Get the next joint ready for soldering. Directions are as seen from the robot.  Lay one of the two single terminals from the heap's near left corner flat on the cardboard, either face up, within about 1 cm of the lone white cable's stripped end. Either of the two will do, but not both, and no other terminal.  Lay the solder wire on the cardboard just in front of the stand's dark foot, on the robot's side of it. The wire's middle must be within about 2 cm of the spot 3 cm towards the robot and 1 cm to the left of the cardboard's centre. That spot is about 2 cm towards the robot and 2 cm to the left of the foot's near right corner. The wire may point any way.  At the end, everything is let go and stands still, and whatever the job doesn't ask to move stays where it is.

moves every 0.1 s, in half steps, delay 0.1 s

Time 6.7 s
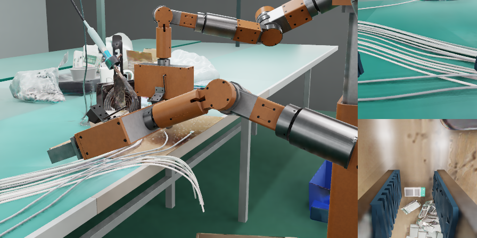C514 R491583571498600499410499544024e566520593 L453562453416539538542502591088e583554392

R500500500500500500490
R500500500500500500490
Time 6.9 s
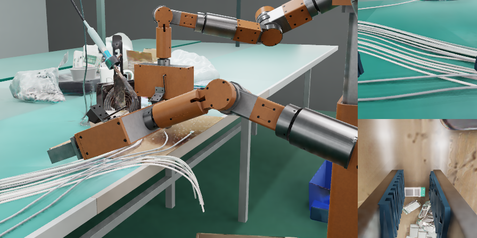C514 R491583571498600499410499544018e566520593 L453562453416539538542502591088e583554392

R500500500500500500492
R500500500500500500492
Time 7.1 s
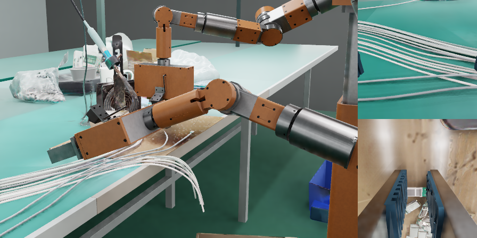C514 R491583571498600499410499544015e566520593 L453562453416539538542502591088e583554392

R500500500500500500495
R500500500500500500495
